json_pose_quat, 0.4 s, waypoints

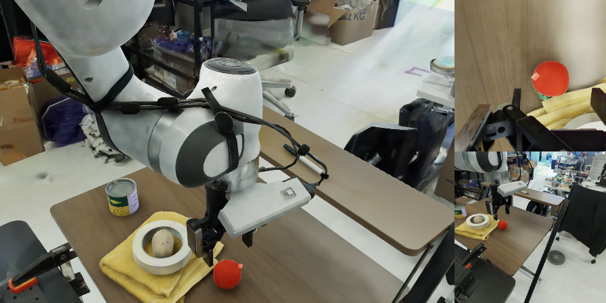R 571 -15 82, 0 0 -100, -100 9 0, 76. Camera 252 -408 638, 52 64 -56, 78 -63 0
{"arm": {"position": [0.571, -0.015, 0.082], "rotation": [0.001, 0.674, -0.739, -0.002], "gripper": 0.076}}

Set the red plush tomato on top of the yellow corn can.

{"arm": {"position": [0.571, -0.014, 0.040], "rotation": [0.001, 0.674, -0.739, 0.000]}}
